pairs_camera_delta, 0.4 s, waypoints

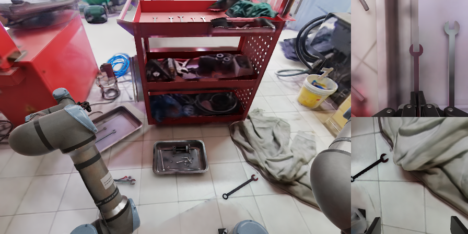R 683 222 747, -39 64 66, 92 25 30, 88. L -608 72 1180, 5 65 76, 68 53 -50, 7. Camera 959, 1 -69 -73

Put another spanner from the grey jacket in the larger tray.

R: position x=+0 y=+0 z=+0 rotation rx=-0.1 ry=+0.0 rz=+0.0 | L: position x=-2 y=+13 z=+16 rotation rx=+0.1 ry=-0.2 rz=+0.0 grip=-7
